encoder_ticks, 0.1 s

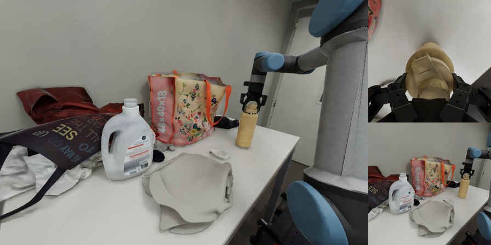R joints -224 -74 85 -102 -90 -2, 531 -320 232, 1 0 -100, -67 -75 0, 65. Camera 116 493 400, 74 -59 -31, -60 -80 7
-496,1211,3018,888,1024,2028,65

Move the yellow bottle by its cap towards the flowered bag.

-496,1214,3021,888,1024,2028,25
